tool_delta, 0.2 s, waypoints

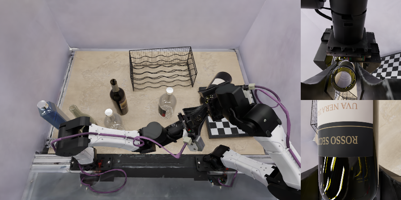R 217 635 351, -6 65 76, 43 70 -57, 73. L 191 593 280, 87 -34 35, 48 67 -57, 28. Camera 949, 0 88 48, 100 0 0

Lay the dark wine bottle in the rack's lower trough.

R540456477527524497459 L480532507497514516472
